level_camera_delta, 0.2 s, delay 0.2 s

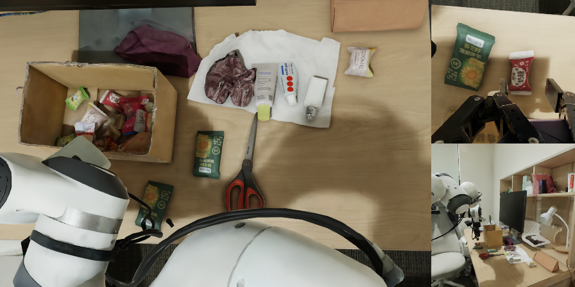R -326 806 45, 0 100 0, -100 0 -5, 49. Camera 868, -15 97 17, 99 15 0

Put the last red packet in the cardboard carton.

R496531502500501501501
